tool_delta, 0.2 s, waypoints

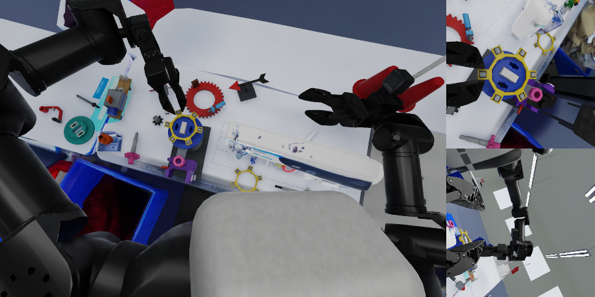R 210 523 225, -97 -25 1, -9 38 92, 53. L -148 665 266, 17 86 -47, -94 1 -34, 19. Camera 863, 0 98 20, 100 0 0

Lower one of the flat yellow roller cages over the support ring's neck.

R500500500500500500501 L498501504500500500487
